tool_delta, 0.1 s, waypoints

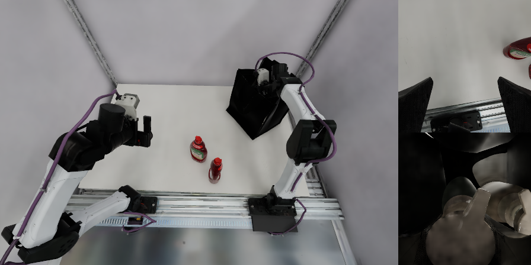R 289 680 592, -28 79 55, 90 1 44, 47. L -219 533 322, 14 63 76, 98 1 -19, 86. Camera 855, 0 86 52, 100 0 0

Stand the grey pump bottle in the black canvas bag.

R479492511501499501459 L500500499500500499500
